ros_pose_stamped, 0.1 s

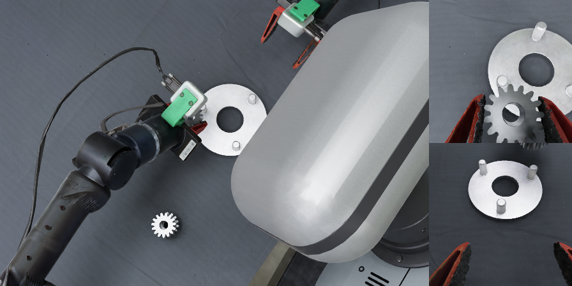R 269 -225 88, 8 79 -61, 99 -11 0, 63. L 332 -39 71, -12 -65 -75, -98 17 1, 42. Camera 170 125 958, 11 -16 -98, -82 -57 0
right_pose: {position: {x: 0.2694, y: -0.2254, z: 0.0877}, orientation: {x: -0.668, y: -0.601, z: -0.327, w: 0.294}}
right_gripper: {position: 0.0631}
left_pose: {position: {x: 0.3325, y: -0.0391, z: 0.0713}, orientation: {x: 0.603, y: -0.715, z: 0.224, w: 0.274}}
left_gripper: {position: 0.0418}

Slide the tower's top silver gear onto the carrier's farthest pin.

right_pose: {position: {x: 0.2695, y: -0.2254, z: 0.0878}, orientation: {x: -0.668, y: -0.601, z: -0.327, w: 0.294}}
right_gripper: {position: 0.0644}
left_pose: {position: {x: 0.3347, y: -0.0659, z: 0.0602}, orientation: {x: 0.595, y: -0.719, z: 0.226, w: 0.279}}
left_gripper: {position: 0.0000}
